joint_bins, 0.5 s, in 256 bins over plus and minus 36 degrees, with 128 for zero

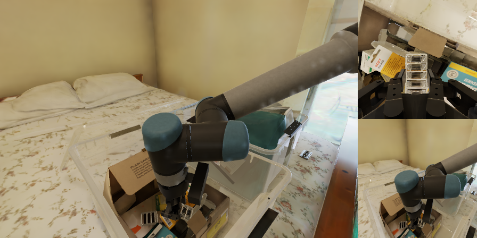R joints -136 -50 79 -113 -102 196, 443 540 130, 7 -21 -98, -46 86 -22, 35. Camera 187 765 561, 68 -60 -42, -67 -74 -1

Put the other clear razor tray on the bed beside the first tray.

129 103 117 165 128 129 1
